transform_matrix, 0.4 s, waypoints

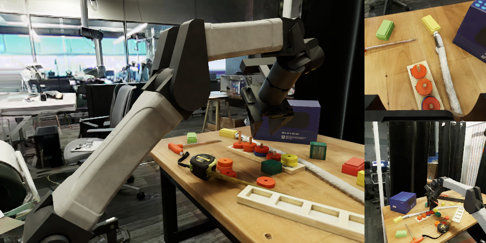R 511 54 78, 28 64 -72, 93 -36 5, 48. Camera 14 -326 234, 54 82 -20, 83 -55 -2
matrix: 0.227 0.932 0.282 0.511 0.683 -0.358 0.637 0.054 0.694 0.048 -0.718 0.078; gripper: 0.048

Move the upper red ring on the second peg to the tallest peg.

matrix: 0.194 0.940 0.280 0.516 0.699 -0.333 0.633 0.029 0.689 0.072 -0.722 0.068; gripper: 0.049
